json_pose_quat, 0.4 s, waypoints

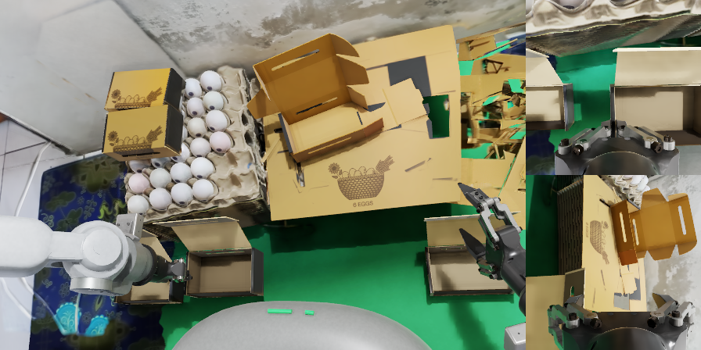R 366 -260 267, 74 47 -47, 51 6 86, 97. L 245 258 144, 0 -1 -100, 10 -99 1, 6. Camera 161 -203 1006, 32 33 -89, 10 -94 -32
{"right": {"position": [0.366, -0.260, 0.267], "rotation": [0.195, 0.496, 0.701, 0.475], "gripper": 0.097}, "left": {"position": [0.245, 0.258, 0.144], "rotation": [0.004, 0.999, 0.051, 0.002], "gripper": 0.006}}

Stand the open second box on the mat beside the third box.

{"left": {"position": [0.238, 0.300, 0.106], "rotation": [-0.004, 0.999, 0.050, 0.003], "gripper": 0.002}}
